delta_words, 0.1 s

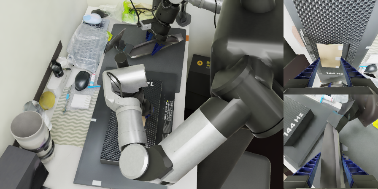R 35 932 966, -43 85 -28, -43 8 90, 68. L -20 898 579, 9 99 14, -98 6 18, 72. Camera 993, 0 80 60, 100 0 0

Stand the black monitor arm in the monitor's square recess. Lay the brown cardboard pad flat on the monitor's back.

R left 1 up 3 near 4 tipnear 1 tipright 1 close 41 L left 3 down 1 near 24 ccw 1 close 10
